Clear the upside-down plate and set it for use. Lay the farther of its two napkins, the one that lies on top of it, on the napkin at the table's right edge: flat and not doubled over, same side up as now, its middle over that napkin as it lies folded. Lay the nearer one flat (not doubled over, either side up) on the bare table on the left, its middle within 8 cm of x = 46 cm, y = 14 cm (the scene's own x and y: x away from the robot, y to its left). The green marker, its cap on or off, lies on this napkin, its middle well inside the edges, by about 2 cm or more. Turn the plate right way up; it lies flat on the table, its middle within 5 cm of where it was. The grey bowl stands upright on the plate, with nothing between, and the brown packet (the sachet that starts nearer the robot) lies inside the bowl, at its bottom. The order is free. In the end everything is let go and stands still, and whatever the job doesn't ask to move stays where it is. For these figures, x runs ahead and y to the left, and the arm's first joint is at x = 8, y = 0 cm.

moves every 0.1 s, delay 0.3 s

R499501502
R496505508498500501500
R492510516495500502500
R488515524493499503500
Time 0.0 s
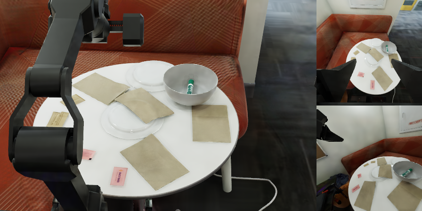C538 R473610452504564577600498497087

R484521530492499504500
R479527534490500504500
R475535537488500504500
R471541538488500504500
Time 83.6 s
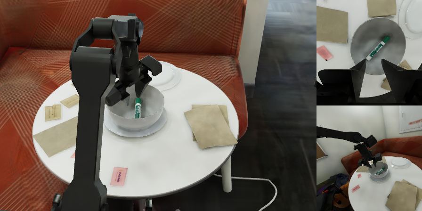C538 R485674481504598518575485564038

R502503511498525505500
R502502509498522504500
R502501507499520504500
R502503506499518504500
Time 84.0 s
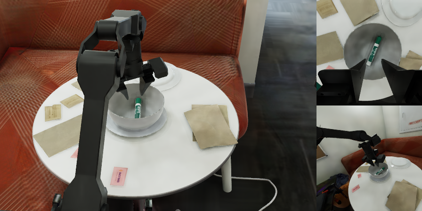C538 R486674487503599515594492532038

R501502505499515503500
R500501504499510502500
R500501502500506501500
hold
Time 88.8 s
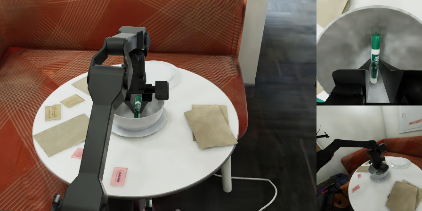C538 R487691489501600504600499499014

R500487500
R500486500502500499500
R499486500
R500486500502500500500
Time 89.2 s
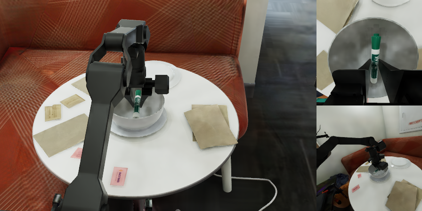C538 R487685490501600506600499499014

R500486500
R499486500502499500500
R499487500
R500487499502500500500
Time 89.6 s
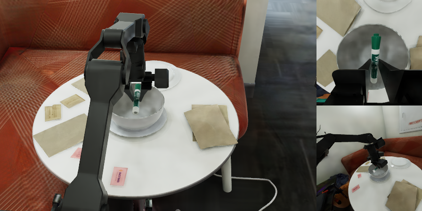C538 R487680490502600509600498499014

R500486500
R499486500502500499500
R500491500
R500497500
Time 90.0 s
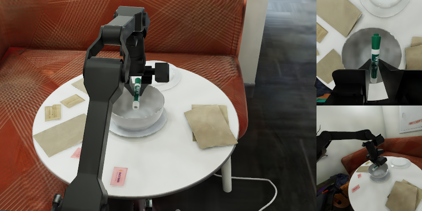C538 R487675490502599511600498499014

hold
hold
hold
hold
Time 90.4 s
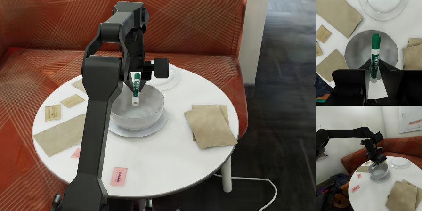C538 R487672490502599513600498499014

R498500500
R494501500499503501500
R489503498499506502500
R482503497499508502500
R478504496499511502500
R473503496499513502500
R470503495498515502500
R468504493498516503500
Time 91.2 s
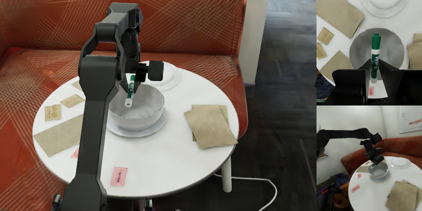C538 R482673489502599511600499491014

R466505491498517503500
R465505489498518502500
R465504488498518502500
R465505487498518502500
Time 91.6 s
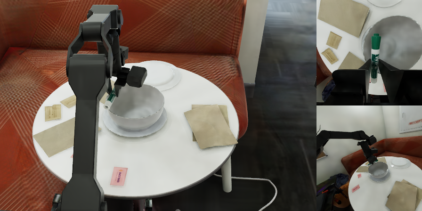C538 R470674486501600508595501470014

R467505486498518502500
R468504486499518501500
R470504486499517501500
R474504486499516500500
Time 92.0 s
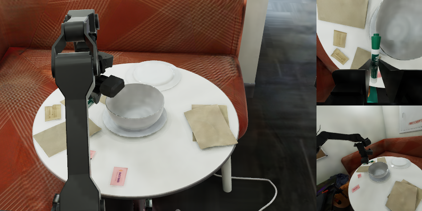C538 R456676481502600505585501447014

R477504486498514500500
R481503488499512500500
R485503490499510500500
R489502492499507500500
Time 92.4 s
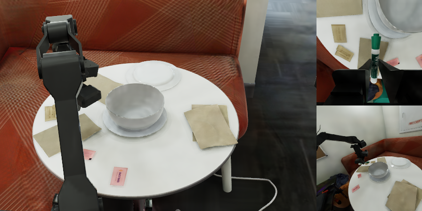C538 R444678475503600503570500429014

R494501495500504500500
R498501497
hold
hold
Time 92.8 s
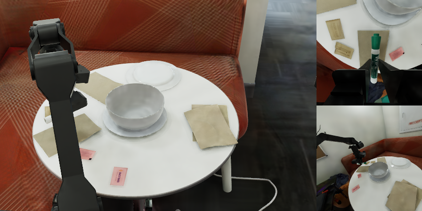C538 R439679471504600501561499421014

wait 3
R500506500
R500511501
R499514500
R500515500
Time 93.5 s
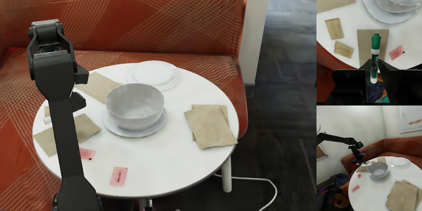C538 R439679471504600502561499420014

R500515500
R500515500
R499514500
R499514500
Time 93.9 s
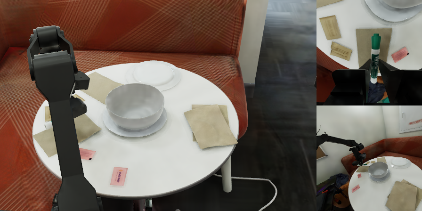C538 R439684471504600502561499420014

R500515500
R500515500
R500513500
R500511500
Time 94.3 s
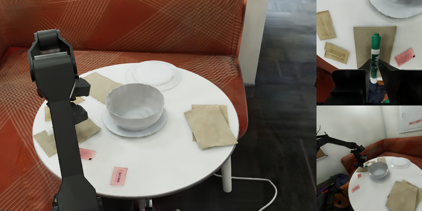C538 R439690471504600502561500420014

R500506500499500500523
R500502500499500500523
R499499500500500500513
hold
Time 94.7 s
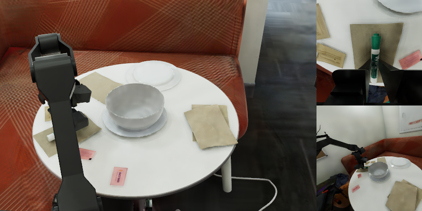C538 R439695471504600502561499420018

hold
hold
hold
R500495500
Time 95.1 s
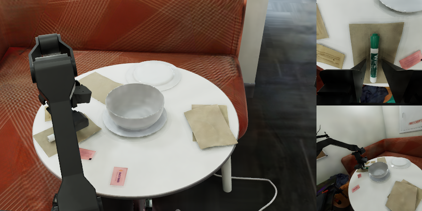C538 R439695471504600501561499420035

R500490499
R500487500
R501486500
R500487500
R500487500
R500487501500500500531
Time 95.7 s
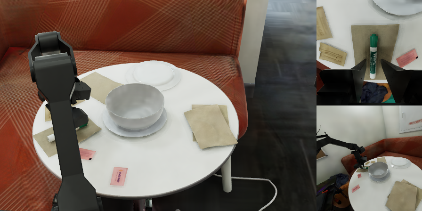C538 R439691471504600501561499420035

R500487501500500501531
R499486500500500501517
R500486499
R500486500
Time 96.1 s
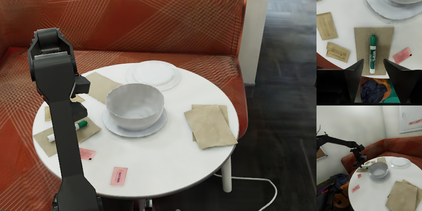C538 R439686471504600501561499420059

R500487500
R500487500
R500487499
R499487500
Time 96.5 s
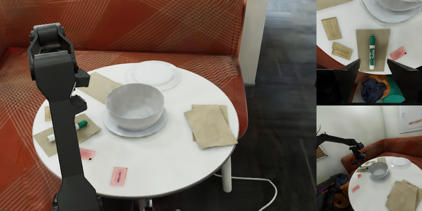C538 R439681471504600501560499420066

R499487500
R499492500
R500497500
hold
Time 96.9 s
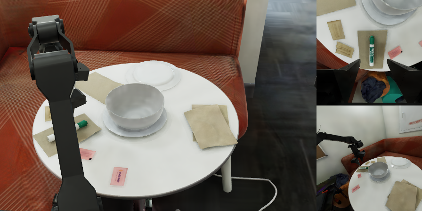C538 R439676471504600501560499420066

hold
hold
hold
R499500501501498500500
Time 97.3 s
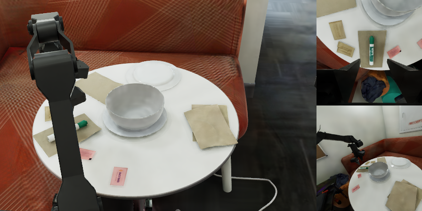C538 R439675471504600501560499420066

R497501505502494500500
R495504509502489500500
R492506514503483500500
R490507517505479499500
R488509519506475499500
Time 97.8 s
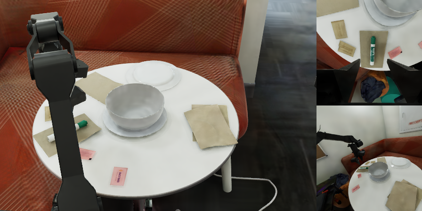C538 R438675472503600503564500423066

R487510522506472499500
R487510523506471498500
R486510522507470497500
R485510522507470497500
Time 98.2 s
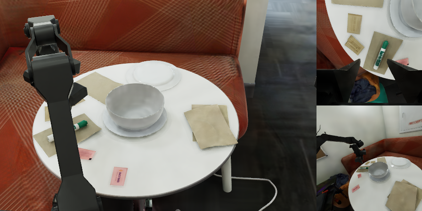C538 R434678479501600510584504446066

R486510521507471496500
R487509519507474496500
R489508516506478496500
R490506513505481497500
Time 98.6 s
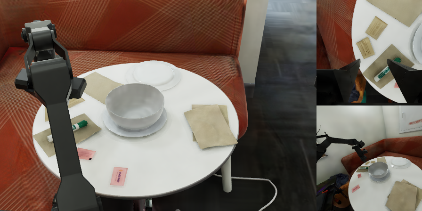C538 R428682488498598518599505486066

R493505510504486498500
R495503506503491499500
R497501503501497499500
R499501501
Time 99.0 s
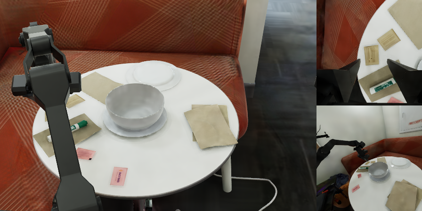C538 R424686493495597524599501516066

hold
hold
hold
hold
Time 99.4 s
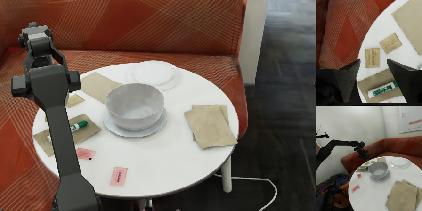C538 R423686495495597525598500521066

R500506500
R500511501499499499500
R500515501
R500514501
R500514500
R499514499
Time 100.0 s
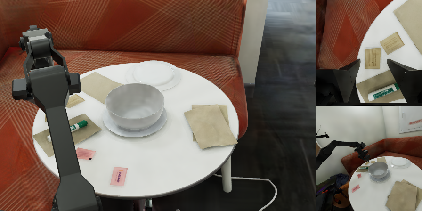C538 R423689495495597524598500521066

R499513500
R500512501
R500507500500499500495
R500502499499499500495
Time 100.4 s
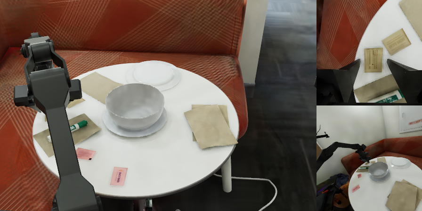C538 R423695495495597524598500521066

R500503499499500500495
R500501500500500500495
R500502499500500500495
R500502499499500500495
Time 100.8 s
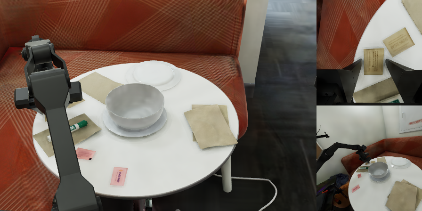C538 R423696495495597524598500522059

R500501500499500500495
R500501500500500500495
R500501499500500500495
R500501499500500500495
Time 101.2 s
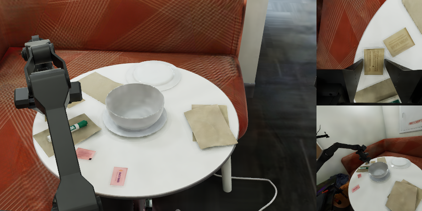C538 R423696495495597524598500522050

R500501499499500500495
R500501500500500500495
R500500500500500500495
R500495500500500500508
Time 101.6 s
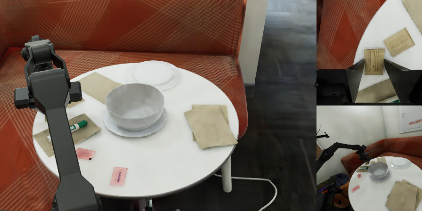C538 R423696495495597525598500522046

R500489500
R500485500
R500482501
R499480502
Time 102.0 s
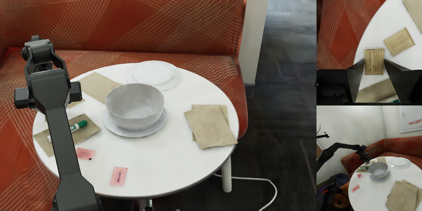C538 R423696495495597524598500522046

R499482501502500501500
R500482502
R500482502503500501500
R500481501503500501500
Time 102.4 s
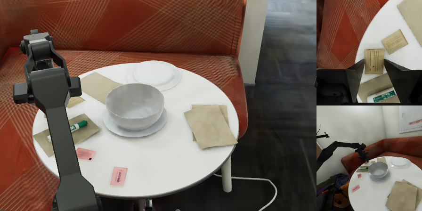C538 R424691494495597523598500522046

R500481501503500501500
R500483501
R501482501502500501500
R500481501
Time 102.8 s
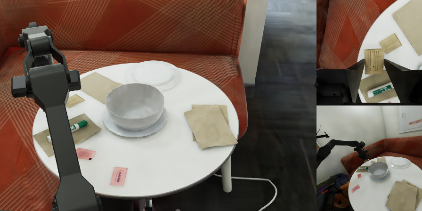C538 R423685495494596526598500522046

R499482501503500501500
R500482501503500501500
R500482501
R500488501
